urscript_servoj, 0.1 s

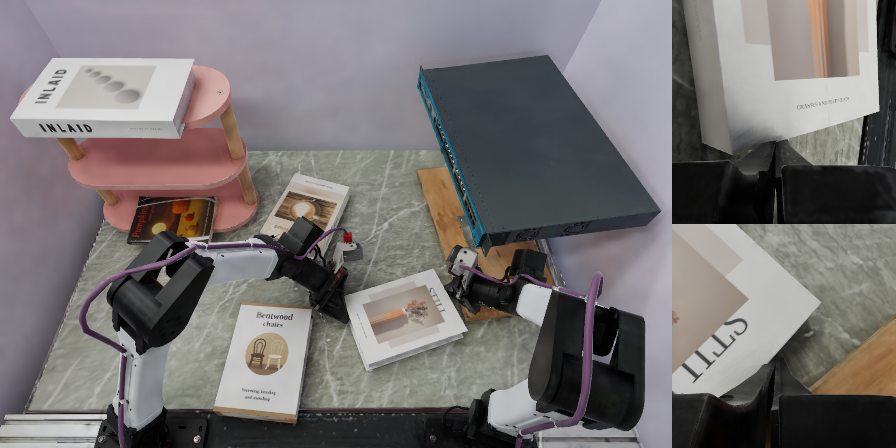R joints -20 89 32 -9 -55 -72, 295 -284 30, 50 69 -52, 85 -50 16, 0. L joints -39 121 72 -14 54 6, 234 -58 31, -30 -80 -51, -72 -16 68, 0. Camera -89 -44 844, 57 1 -82, 0 -100 -1
servoj([-0.3433, 1.5469, 0.5551, -0.1592, -0.9608, -1.2556]) # right
rq_move(255) # right
servoj([-0.6741, 2.1073, 1.2479, -0.2436, 0.9483, 0.1009]) # left
rq_move(255) # left

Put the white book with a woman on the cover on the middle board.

servoj([-0.3323, 1.5387, 0.5545, -0.2024, -1.0395, -1.2754]) # right
servoj([-0.6878, 2.0902, 1.2449, -0.2005, 0.8970, 0.1005]) # left
